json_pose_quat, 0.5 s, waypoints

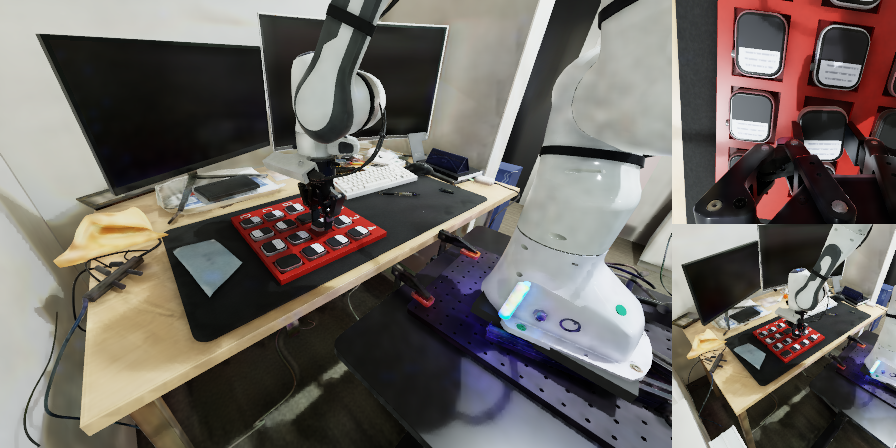R 416 115 41, -3 0 -100, 100 0 -3, 40. Camera -3 475 368, 61 -60 -52, -70 -72 1
{"arm": {"position": [0.416, 0.115, 0.041], "rotation": [0.010, -0.708, -0.706, 0.011], "gripper": 0.040}}

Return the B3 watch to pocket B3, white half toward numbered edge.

{"arm": {"position": [0.421, 0.113, 0.032], "rotation": [-0.001, -0.748, -0.664, 0.000], "gripper": 0.027}}
